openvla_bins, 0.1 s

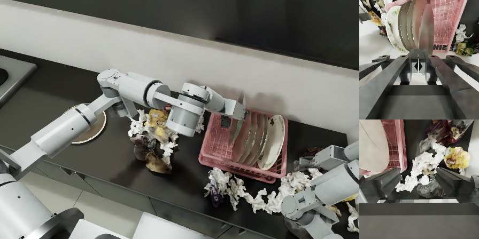R 484 189 798, 5 43 90, 95 26 -18, 67. L 206 -11 763, 50 14 85, -82 -23 52, 2. Camera 981, 0 -56 -83

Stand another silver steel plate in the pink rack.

128 128 128 128 128 128 235 132 134 134 128 128 128 0
